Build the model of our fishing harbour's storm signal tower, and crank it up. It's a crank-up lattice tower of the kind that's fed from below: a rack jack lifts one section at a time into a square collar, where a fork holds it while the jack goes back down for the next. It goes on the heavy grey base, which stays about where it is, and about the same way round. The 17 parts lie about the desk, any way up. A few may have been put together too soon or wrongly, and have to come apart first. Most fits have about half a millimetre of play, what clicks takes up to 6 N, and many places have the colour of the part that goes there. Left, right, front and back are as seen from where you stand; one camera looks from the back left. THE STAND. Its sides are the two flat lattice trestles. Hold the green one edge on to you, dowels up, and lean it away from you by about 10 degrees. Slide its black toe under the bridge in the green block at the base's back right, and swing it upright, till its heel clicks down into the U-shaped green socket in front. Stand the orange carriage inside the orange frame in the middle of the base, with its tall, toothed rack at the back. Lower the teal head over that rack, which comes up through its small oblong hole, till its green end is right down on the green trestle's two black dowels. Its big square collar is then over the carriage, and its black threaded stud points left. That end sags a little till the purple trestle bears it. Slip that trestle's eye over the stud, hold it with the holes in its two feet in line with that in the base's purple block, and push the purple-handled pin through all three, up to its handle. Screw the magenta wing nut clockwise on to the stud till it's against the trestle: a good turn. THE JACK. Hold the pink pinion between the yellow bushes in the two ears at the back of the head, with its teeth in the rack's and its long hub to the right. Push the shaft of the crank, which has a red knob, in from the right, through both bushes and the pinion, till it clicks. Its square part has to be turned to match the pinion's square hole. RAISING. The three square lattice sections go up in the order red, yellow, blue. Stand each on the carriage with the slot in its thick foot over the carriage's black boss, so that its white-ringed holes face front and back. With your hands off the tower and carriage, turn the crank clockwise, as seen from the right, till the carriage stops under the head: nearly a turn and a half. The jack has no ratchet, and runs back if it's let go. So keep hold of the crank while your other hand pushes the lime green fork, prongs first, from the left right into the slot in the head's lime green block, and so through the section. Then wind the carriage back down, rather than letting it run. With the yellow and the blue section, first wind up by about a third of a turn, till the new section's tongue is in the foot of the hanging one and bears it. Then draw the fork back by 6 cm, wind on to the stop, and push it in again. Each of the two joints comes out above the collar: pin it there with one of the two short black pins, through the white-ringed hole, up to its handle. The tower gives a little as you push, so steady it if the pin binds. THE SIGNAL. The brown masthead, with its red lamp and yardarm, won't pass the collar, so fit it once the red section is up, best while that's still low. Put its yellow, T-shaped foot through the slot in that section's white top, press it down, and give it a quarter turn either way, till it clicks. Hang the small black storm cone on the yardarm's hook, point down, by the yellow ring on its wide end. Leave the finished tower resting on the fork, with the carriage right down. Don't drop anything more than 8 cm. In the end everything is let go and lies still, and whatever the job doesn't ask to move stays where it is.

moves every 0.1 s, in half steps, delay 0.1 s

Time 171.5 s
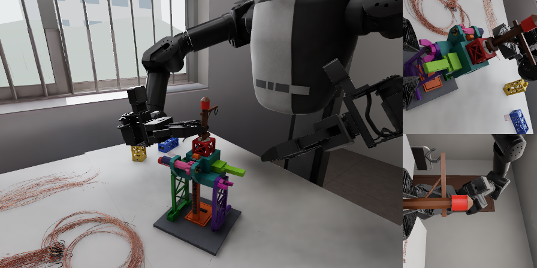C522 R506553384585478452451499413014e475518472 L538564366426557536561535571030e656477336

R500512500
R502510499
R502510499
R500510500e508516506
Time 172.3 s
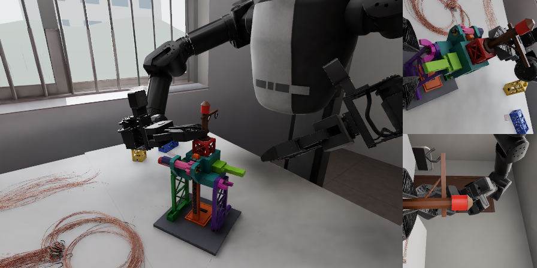C522 R506555384585478452451498413014e477521472 L538564366426557536561535571030e656477336

R500504500
R500504500
R500504500
R498504501
R500504500503512500490
R500504500503522500490
R498504504502538499490
R498504501502552499490
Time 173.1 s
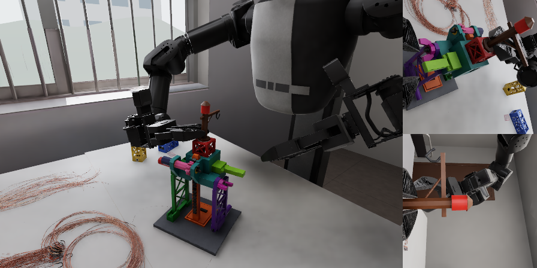C522 R506555383578478442440498420014e475520476 L538564366426557536561535571030e656477336

R497506503503562497490
R497506503502568499490
R494506502502574499490e505510570
R494506502502584496490e515524587
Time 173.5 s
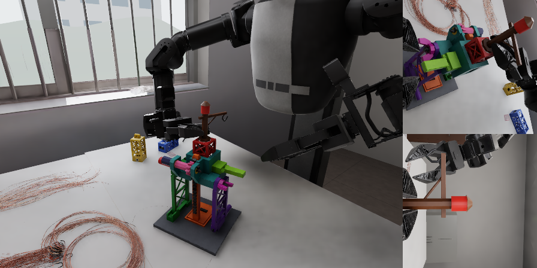C522 R505555382551478417414497448014e473517487 L538564366426557536561535571030e656477336

R491504505500596497490e526536591
R490504506500604500490e536548580
R488504508500608503490e544560562
R486502512500610506490e551572537
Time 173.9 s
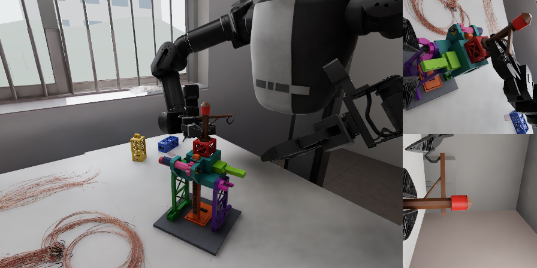C522 R505555381513477403401501486014e476522496 L538564366426557536561535571030e656477336

R490504516500600506490e552574513
R492506518501586504490e554576495
R493506514500560500484e546562492
R497506505502530496487
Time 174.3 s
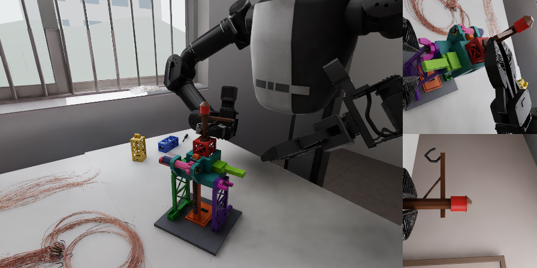C522 R504555382461476411408498540014e483532498 L538564366426557536561535571030e656477336

R496506501502512499487
R500506500502504499487
R498506501
R498506501
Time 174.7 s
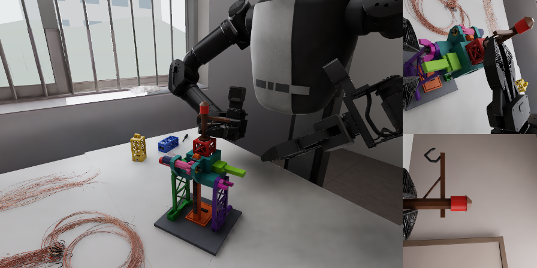C522 R503555382453477415412499548014e486536497 L538564366426557536561535571030e656477336

R498506501
R498506501
R498506501
R498506501
R500502500500500500514
R500500500500500500514
R500500500500500500512
R500500500500500500506e513510518
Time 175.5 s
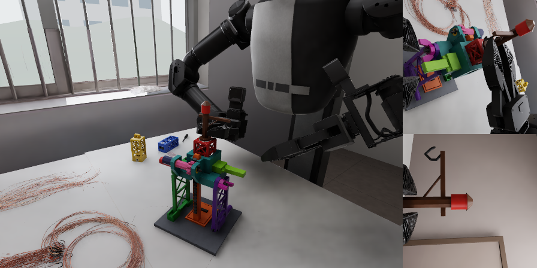C522 R503555382453477415413498549021e487536497 L538564366426557536561535571030e656477336

R509504513e518512530 L508514485500502497519
R515508529 L516528470501504492519
R520508535502498499500 L528552441501506483515
R520510538 L535564424500506479506
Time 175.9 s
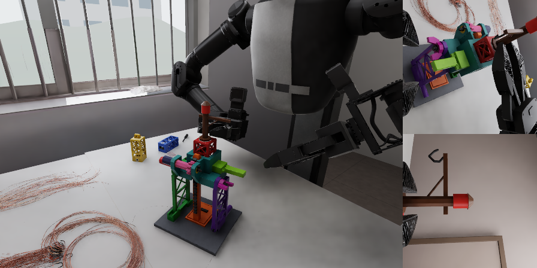C522 R504556385453476415413498549026e489538501 L539567364428559538564533569044e655477336

R499514557513490494534e497468572 L542576405500504476500
R481518572523484490534e483432600 L549580401502506475500
R446524593530488492526 L552582396500504476500
R434532598535486491510 L555578396500502476500
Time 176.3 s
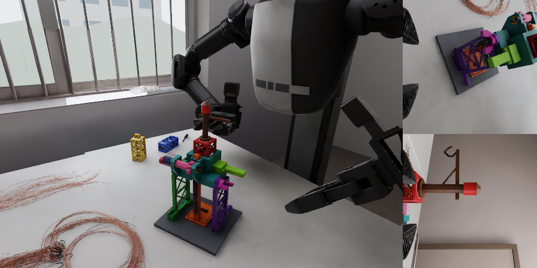C522 R504559397458486410410496543050e488531515 L549582348442570543573520566049e653484334

R419538602536490493500 L563576399500498479500
R418536601534494494500 L568572398498496483500
R418536601534494494500 L579566407497492484500
R417536602532496494500 L581560413495488486500
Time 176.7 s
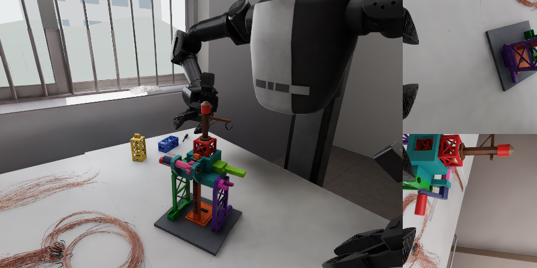C522 R487569420467516407406492532059e489504538 L563598325454578543575508566049e650494333

R417534602530498495500 L578548432495488488500
R418536604527496495500 L569536445495488491500
R415534603524498495500 L551524464496490493500
R415534606526498493500 L537516473496492495500
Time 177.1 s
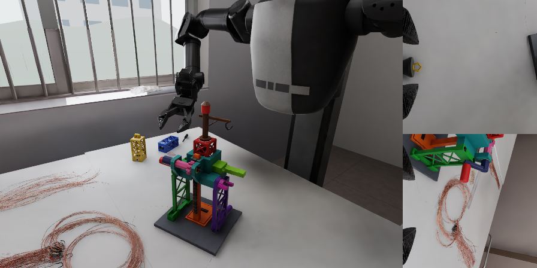C522 R471578441472538412404491527059e498488549 L577607312457582537570505571049e650497333

R418534604525498492500 L519508486
R415532603523500493500e527484516 L512504492
R417538596523500490500e518498511 L505500496
R416536589522502489500 L504500499
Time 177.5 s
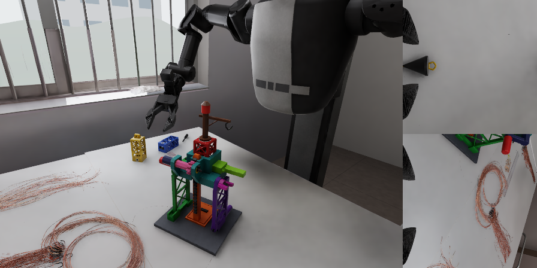C522 R455586464477556420403494523059e502482552 L580608310457583535568505573049e650496333

R426536562519500489500
R434536539518500490500
R453528510512498492500
R466520495508498493500
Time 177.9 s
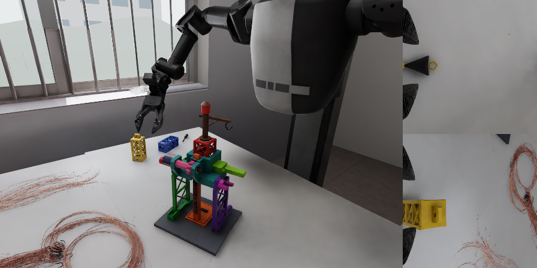C522 R442595477482569430403499523059e501484551 L580608310457583534568505573049e650496333

R485510489
R495500491
R500498494
R500498494
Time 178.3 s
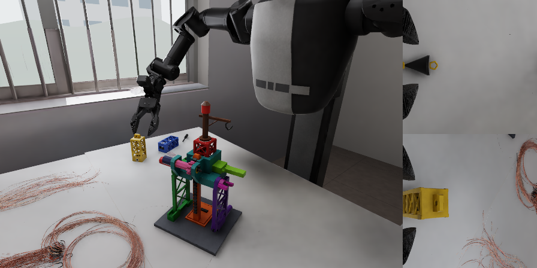C522 R439597476484571431403500523059e498486549 L580608310457583534568505573050e650496333

R500498494
R500498494
R502498496
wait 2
L492516507497498500500
L485530513496496501500
L483542523
L481544524497500500500
L483538517
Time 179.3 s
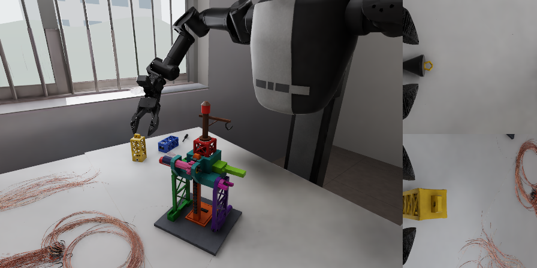C522 R439597476484571431403501523059e498486549 L577614312456584531567508574049e650499333

L486530515
L492518507500500500468
L497508500500500500468
L502502496499500498476
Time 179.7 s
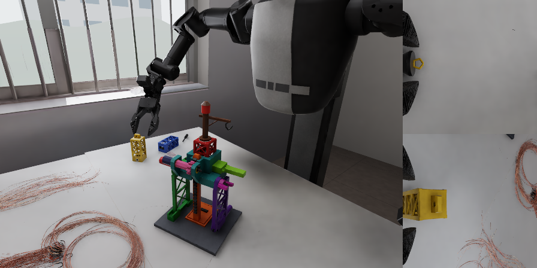C522 R439597476485571431403501522059e498486549 L575618315455584531567508574037e649502333

L500502497499500498487
L500502497499500498487
L502502499500500500487
hold
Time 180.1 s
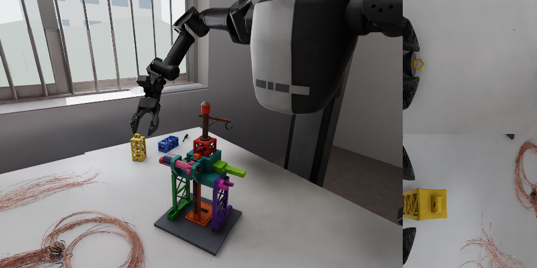C522 R439597476485571431403501522059e498486549 L575618314455584531567508574031e649502333

hold
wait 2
L500486500
L500472500
L494458502502500499490
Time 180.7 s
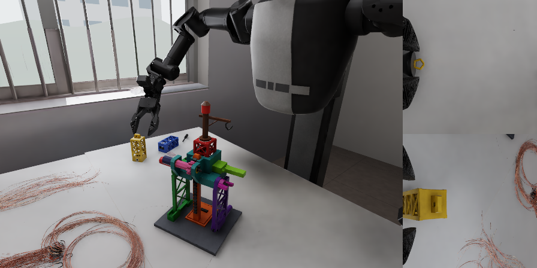C522 R439597476485571431403501522059e498486549 L575617314456584531567508574031e649501333

L487454506
L463446524506500500490
L446440542510500499490
L421428558511500501490
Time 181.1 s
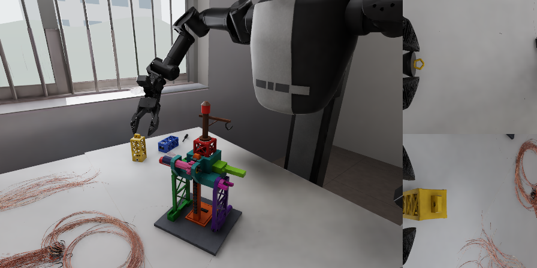C522 R439597476485571431403501522059e498486549 L572609318457584533566504575031e650495333

L410424568513500499490
L407420576513502502490
L407420576512500505490
L412418579511498506490
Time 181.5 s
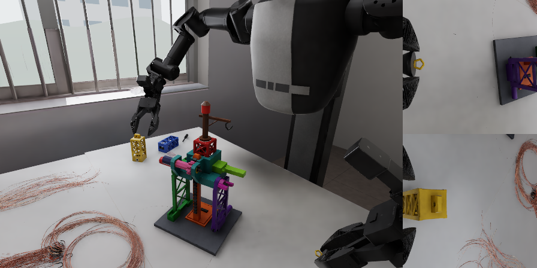C522 R439597476485571431403501522059e498486549 L555595331458582540565496576031e649493332

L414416581509498508490
L419414581511498512490
L422412581510496515490
L432410580509492516490
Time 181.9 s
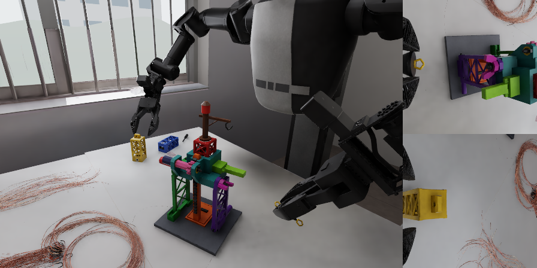C522 R439597476485571431403501522059e498486549 L539579347452576544562493578031e648494331

L438404584508490522490
L452406579510490523490
L462412575510488523490
L470424563506488522490
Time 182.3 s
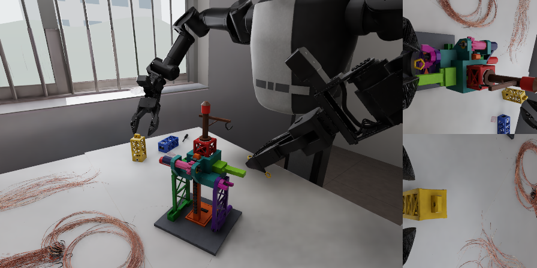C522 R439597476485571431403501522059e498486549 L527561363438565545556496583031e648491331

L481436554506490519490
L488454537506494513490
L492470528504496507490
L495484512
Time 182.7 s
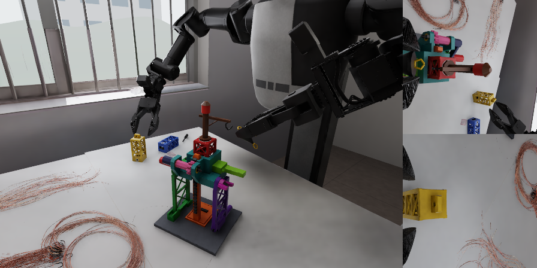C522 R439597476485571431403501522059e498486549 L523550372428555542550499587031e650487332

L498492507
L499496498
L500496500
L500496500
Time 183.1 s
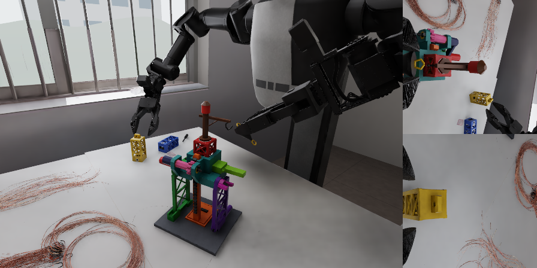C522 R439597476485571431403501522059e498486549 L523549373427554542549499587031e650486332

hold
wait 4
L493502504494498502490
L487504509490494504490
L486504515490496504490
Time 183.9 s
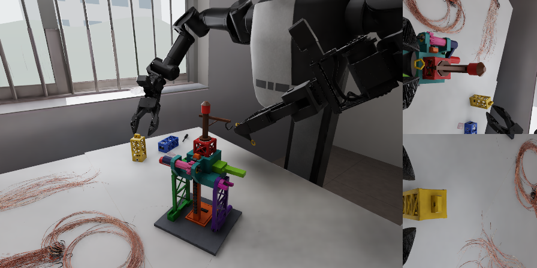C522 R439597476485571431403501522059e498486549 L522548373426555540548501588031e651486332

L488502513490498504490
L492500507494498502490
L497498505
hold
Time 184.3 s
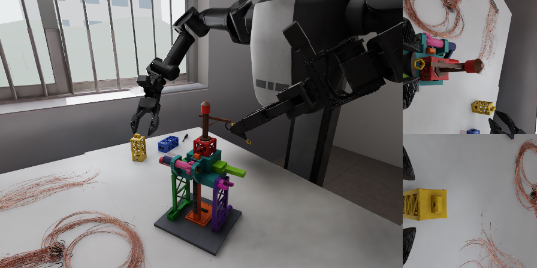C522 R439597476485571431403501522059e498486549 L520549375424555535546507589031e649490331

hold
L496502501
L493504504
L493504501498500501490
L493504498498498504490
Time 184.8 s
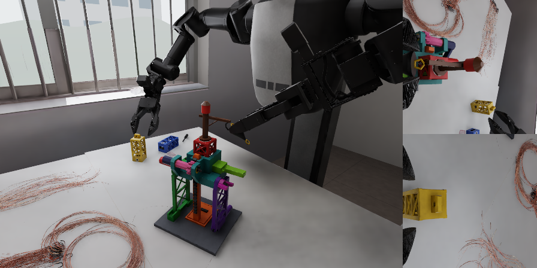C522 R439597476485571431403501522059e498486549 L520550376424555535546507588031e648491331

L493508501
L497508503
L497508503504500505490
L494510500505500509490
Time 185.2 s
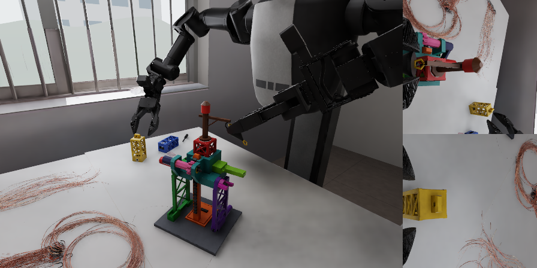C522 R439597476485571431403501522060e498486549 L518550377422553534545509589031e648492331

L502514499
L502512499507500508490
L497508500510500515490
L499516498513498518490
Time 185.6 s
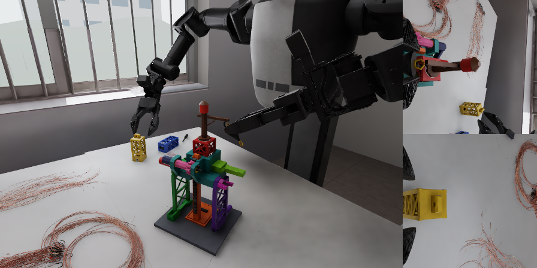C522 R439597476485571431403501522060e498486549 L517550377419545537545509589031e649493332

L498516501516500521490
L503518500511500512490
L502516499512498514490
L496506501515500524490
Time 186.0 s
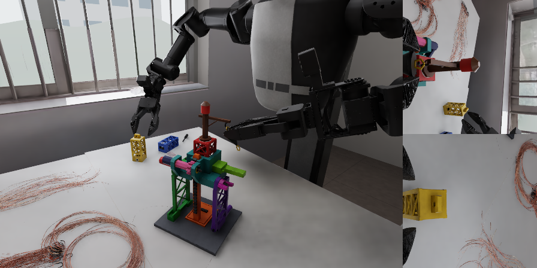C522 R439597476485571431403501522060e498486549 L517552377414533540544507590031e649495332

L498516501516500521490
L500516500513500518490
L501512502509500513490
L501514502507500508490
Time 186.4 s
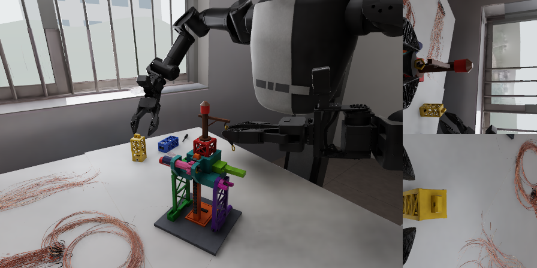C522 R439597476485571431403501522060e498486549 L516551378410512542543506590031e648504333

L501514502
L500518500
L500500500500500500490
hold
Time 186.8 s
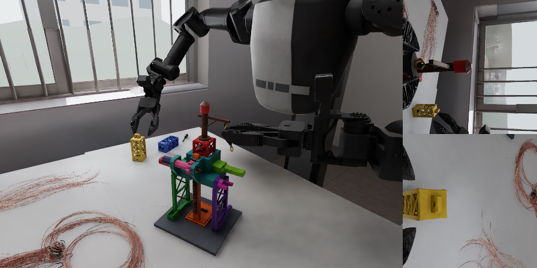C522 R439597476485571431403501522060e498486549 L515552378410508543543505590031e647508334

hold
L499504498
L499504498
hold
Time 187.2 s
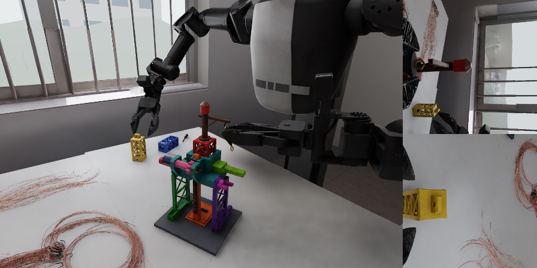C522 R439597476485571431403501522060e498486549 L516552378410508543543505590031e647508334

hold
hold
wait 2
L502502499498500494490
L502502499496500490490
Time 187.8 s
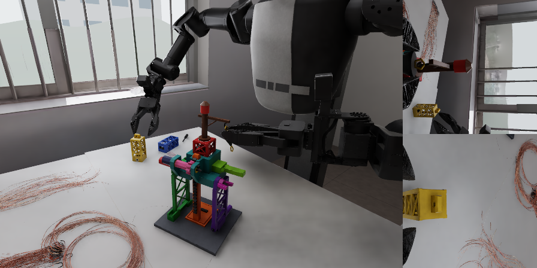C522 R439597476485571431403501522060e498486549 L515552378410509543543505590031e647507334

L506502498491500481490
L506502498488500474490
L500500500500500500490
L500500500500500500490
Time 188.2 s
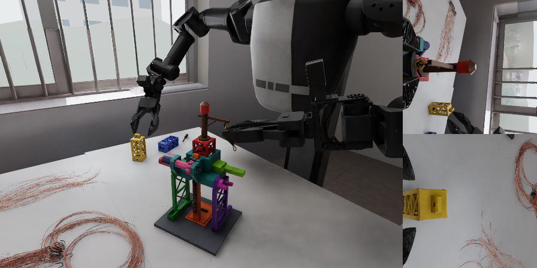C522 R439597476485571431403501522060e498486549 L516551377411520542543504590031e648500333

L504510502501500492490
L504498499
hold
hold
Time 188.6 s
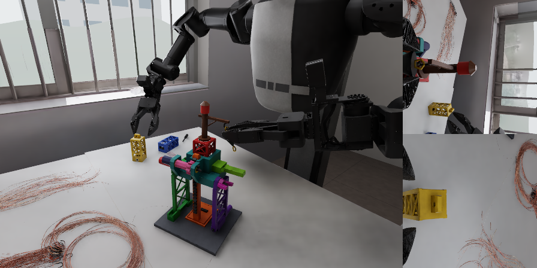C522 R439597476485571431403501522060e498486549 L516552377412522541543503590031e648500333

hold
hold
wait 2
L500500503503502503490
L500502503505504506490
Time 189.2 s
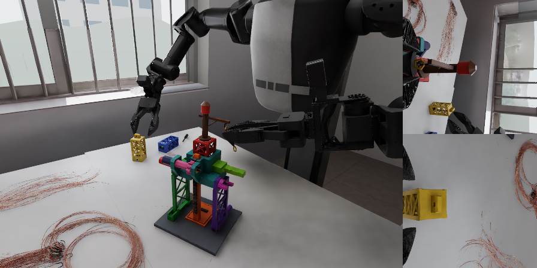C522 R439597476485571431403501522060e498486549 L516552377412521542544503590031e648501333

L499506498508506509490
L502508499509508511490
L500510497506504510490
L499510498505502509490
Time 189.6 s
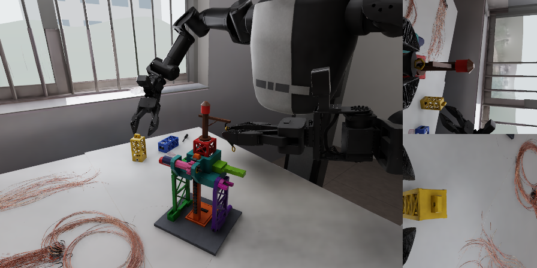C522 R439597476485571431403501522060e498486549 L516552377413513547547502588031e647505333

L498510501505500506490
L500512500504500505490
L503512500
L503512500
